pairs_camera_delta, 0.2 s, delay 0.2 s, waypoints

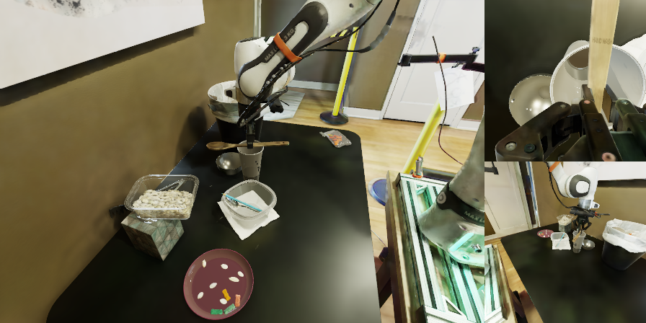R 28 -63 855, 3 80 61, 3 60 -80, 16. Camera 650, -4 -80 -60

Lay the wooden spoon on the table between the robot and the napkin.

position x=+1 y=-35 z=-26 rotation rx=-0.2 ry=-0.4 rz=-0.2 grip=-16
